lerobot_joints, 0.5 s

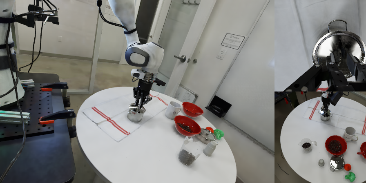R joints 33 50 -29 -114 48 151 137, 569 7 91, 0 0 -100, 21 -98 0, 26. Camera 132 -523 490, 55 72 -42, 84 -48 26
{"j1.pos": 32.8, "j2.pos": 49.9, "j3.pos": -29.0, "j4.pos": -113.8, "j5.pos": 47.6, "j6.pos": 150.9, "j7.pos": 137.4, "grip.pos": 30}

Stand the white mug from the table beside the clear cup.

{"j1.pos": 24.9, "j2.pos": 48.1, "j3.pos": -27.2, "j4.pos": -103.5, "j5.pos": 47.1, "j6.pos": 144.7, "j7.pos": 122.0, "grip.pos": 47}
